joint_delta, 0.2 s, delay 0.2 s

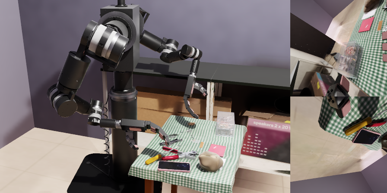R joints 64 -89 -131 -69 -135 59 94, 197 -300 76, 51 34 -79, 70 -70 15, 117, tips -38 84 166, 69 210 227, 65 238 202, 64 257 170. L joints 29 80 143 76 103 97 135, 569 200 193, 37 42 -83, -8 90 42, 117, tips -34 -91 164, 54 -218 212, 50 -245 187, 46 -262 153. Torso joints 11. Base. Camera 374 -1842 945, -10 93 -34, 99 10 0

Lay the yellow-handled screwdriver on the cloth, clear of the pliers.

Rt501500501i500500500m500500500r501500500 Lt500500500i500500500m500500500r501500500 B519496500
